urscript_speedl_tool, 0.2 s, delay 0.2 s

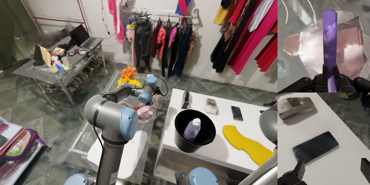R 938 837 617, -51 68 52, 71 0 70, 88. L 61 911 721, -8 99 11, 55 14 -82, 11. Camera 1035, 0 73 68, 100 0 0

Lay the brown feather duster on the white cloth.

speedl(in_tool([0.000, 0.000, 0.000, 0.00, 0.00, 0.00]), a=5) # right
rq_move(0) # right
speedl(in_tool([-0.230, 0.144, -0.025, 0.00, 0.00, 0.00]), a=5) # left
rq_move(255) # left
